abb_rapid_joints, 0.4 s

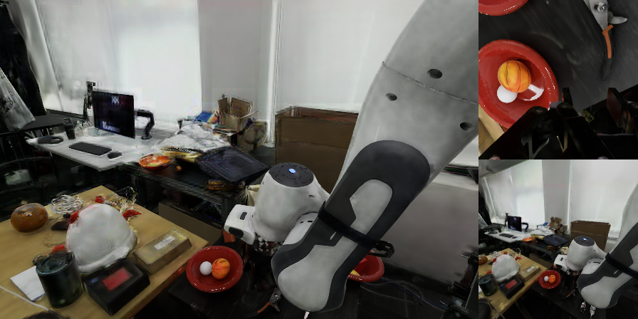R joints 53 52 -20 -116 25 177 -58, 554 265 137, 30 -7 -95, -91 28 -30, 40. Camera 252 576 620, 70 -61 -37, -66 -75 1
MoveAbsJ [52.9,52.1,-20.4,-116.5,25.0,177.4,-57.7], vmax, fine, tool0;
g_MoveTo 39.7;

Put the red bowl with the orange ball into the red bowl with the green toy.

MoveAbsJ [71.7,70.5,-38.8,-97.5,27.7,163.2,-30.9], vmax, fine, tool0;
g_MoveTo 40.0;
